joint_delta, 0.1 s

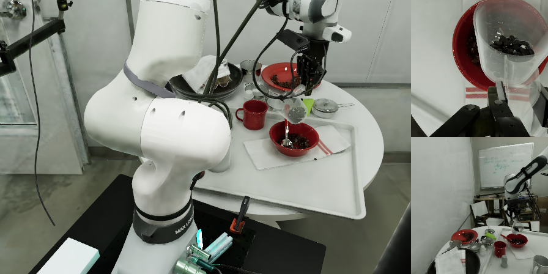R joints 4 30 -21 -101 10 121 30, 600 -164 224, -14 0 -99, 76 64 -11, 25. Camera -423 -278 812, 72 32 -62, 40 -91 0

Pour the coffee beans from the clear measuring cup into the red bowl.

R548449444379439694608475
